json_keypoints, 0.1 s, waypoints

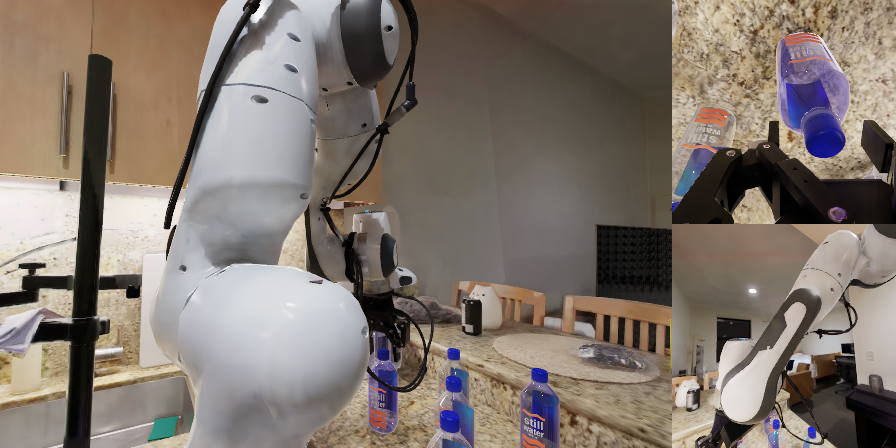R 473 265 171, 24 6 -97, -26 97 0, 66. Camera -121 -284 452, 63 78 4, 78 -63 1
{"arm": {"points": [444.3, 257.4, 287.6, 483.9, 223.7, 171.3, 461.7, 306.6, 171.3]}}

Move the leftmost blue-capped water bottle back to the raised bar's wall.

{"arm": {"points": [443.5, 259.4, 287.8, 477.1, 244.3, 171.4, 465.4, 288.4, 171.2]}}
